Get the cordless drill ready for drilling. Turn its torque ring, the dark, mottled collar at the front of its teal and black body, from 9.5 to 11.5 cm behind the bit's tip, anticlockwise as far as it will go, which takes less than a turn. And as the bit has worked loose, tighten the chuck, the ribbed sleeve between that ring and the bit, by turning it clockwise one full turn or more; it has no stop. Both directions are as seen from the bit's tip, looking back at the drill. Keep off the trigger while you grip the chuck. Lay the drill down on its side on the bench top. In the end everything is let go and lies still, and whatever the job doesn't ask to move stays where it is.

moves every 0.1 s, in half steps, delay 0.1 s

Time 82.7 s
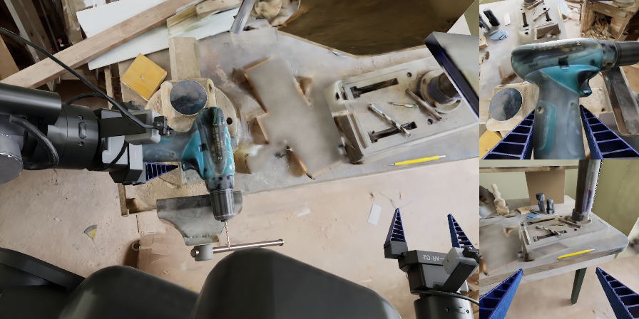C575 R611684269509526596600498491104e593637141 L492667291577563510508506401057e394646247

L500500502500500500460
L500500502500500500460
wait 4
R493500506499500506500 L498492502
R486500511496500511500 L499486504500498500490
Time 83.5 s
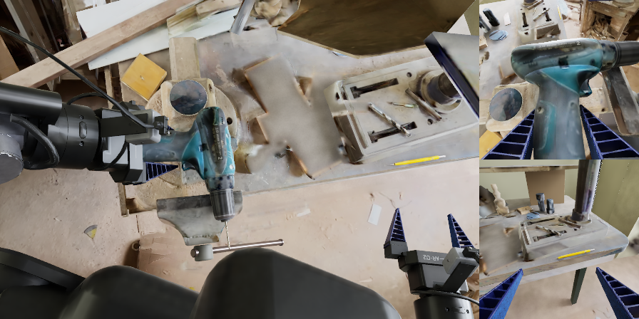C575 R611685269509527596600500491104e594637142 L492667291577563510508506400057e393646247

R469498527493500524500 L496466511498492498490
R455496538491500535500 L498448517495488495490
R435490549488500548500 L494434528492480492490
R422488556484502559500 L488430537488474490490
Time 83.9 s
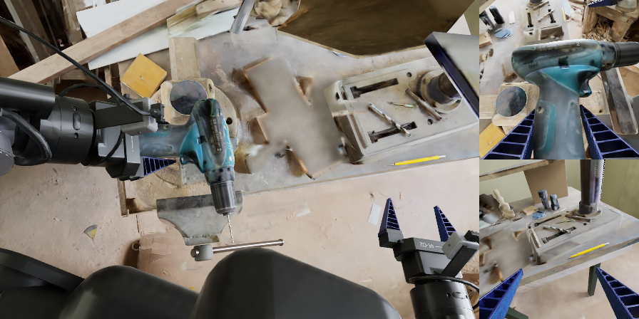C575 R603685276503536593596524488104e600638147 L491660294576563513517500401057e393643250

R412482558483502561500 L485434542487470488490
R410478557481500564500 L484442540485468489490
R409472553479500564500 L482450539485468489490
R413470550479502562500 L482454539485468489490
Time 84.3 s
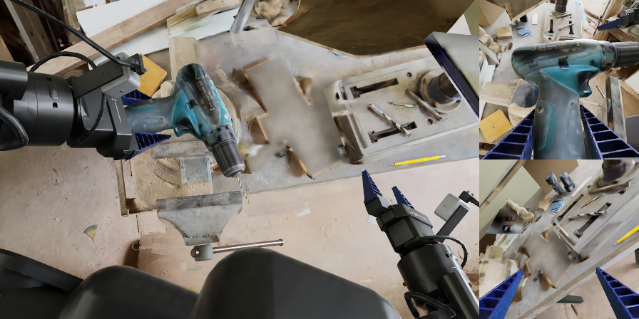C575 R585681287485547587574564479104e609643162 L487650301576561522538486408057e391638252

R410466546478502560500 L482458539485468487490
R409464544476502560500 L484460538485468487490
R409458542474502561500 L484460538485468487490
R409456541472502561500 L482462541485468489490
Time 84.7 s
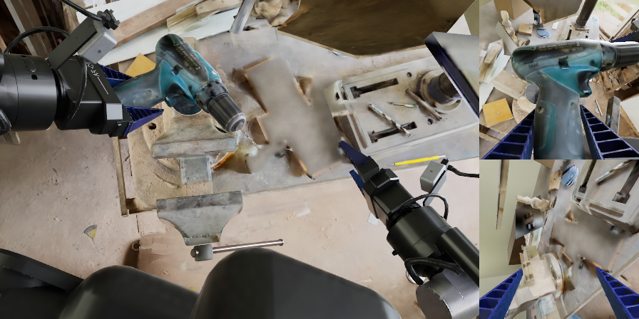C575 R566674295465550579538585463104e613648179 L483644308574560532556471422057e390635253

R410450538472502561500 L482464541485468489490
R410448538472502561500 L484464538487468488490
R412444536470500560500 L486466532490474490490
R411440534468500560500 L490470527492480492490
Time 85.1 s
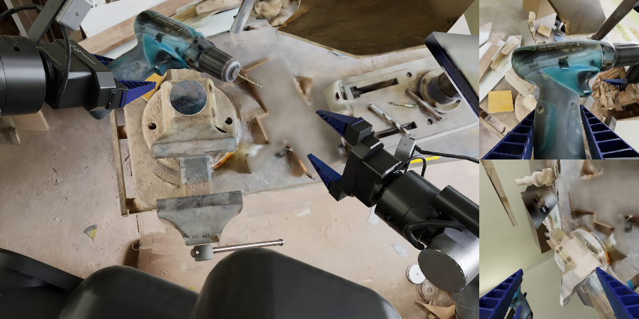C575 R547664302443545569498583444104e612653197 L480640314569560540569460440057e389631254

R413434533468500560500 L494474520496486493490
R413432531468498558500 L497478515499490496490
R417428533466496559500 L500482510502496498490
R419424532466494559500 L502484508
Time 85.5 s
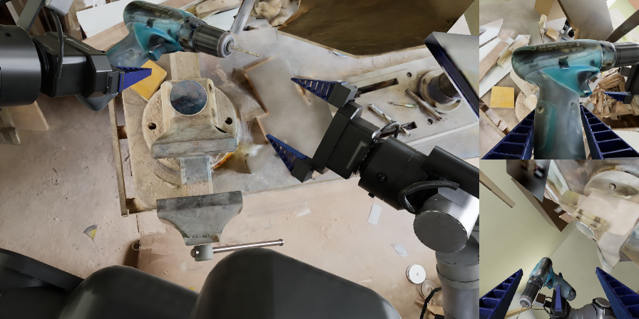C575 R530649309426532559467559426104e605657212 L478638316567561542573456447057e389628254

R423420533465494557468 L503484505505500495490
R428418534465494555468 L503486505
R441428529471494545480 L503486505
R454440524477494536500 L503490503
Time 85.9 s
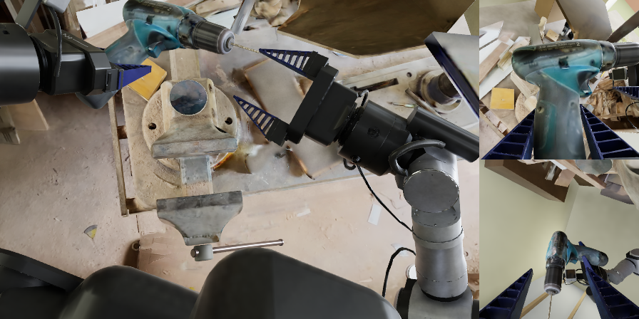C575 R515633315414514550454523414073e598659225 L478637317568560543572456447057e389628254

R471458517485496524500 L500492502
R480474513491498516500 L500496502
R491490506495498507500
R496498501
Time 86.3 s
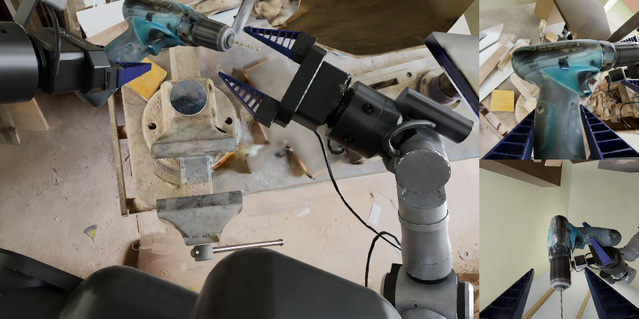C575 R511627317412507547454510412072e593659230 L479636317568559543572456446057e389628254

hold
hold
hold
R487498507
R472494512500502500500
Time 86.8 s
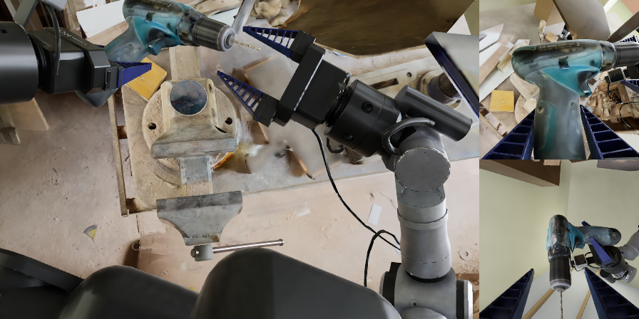C575 R511627318412507547454510412072e592658231 L479636317568559543572456446057e389628254

R451490519
R439488522502502502500
R449488519
R462490514
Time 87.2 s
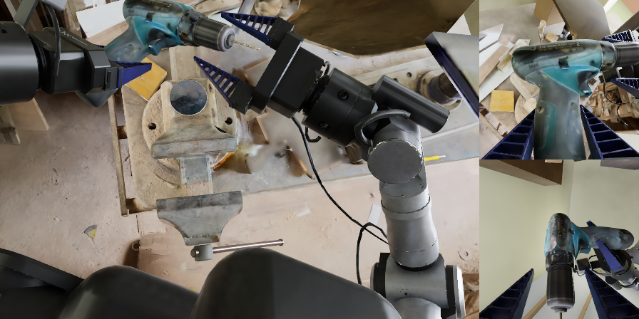C575 R501625322413506548452511413072e589657236 L479636317568559543572456446057e389628254

R478492511
R483496506
R493498504498500500468
R496500501498500500468
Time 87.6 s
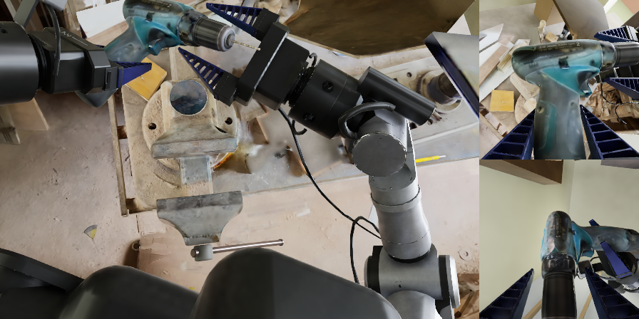C575 R497624324413506548452510413060e587657238 L479636317568559543572456446057e389628254

R498500500500500500480
R498500500500500500494
R498500500500500500494
R498502500500500500494
R498502498509496496504
R498500498516490490500
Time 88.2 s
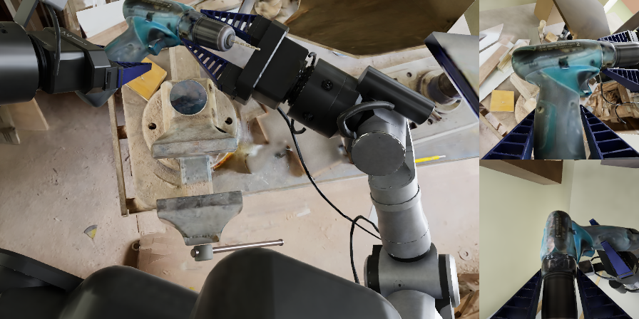C575 R497624324412506548453513413047e586656239 L479636317568559544572456446057e389628254

R500500498525484484500
R500500498534480478500
R500500500540478475500
R498500500543476474500
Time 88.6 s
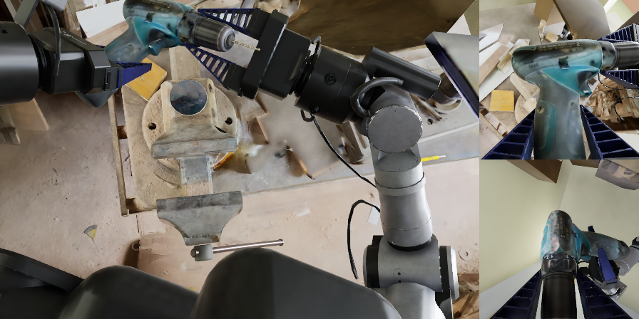C575 R497624323408509538469540414047e584651244 L479636317568559543572456446057e389628254

R500500500543474472500
R500500500543474472500
R500500500545474472500
R500500500543476472500
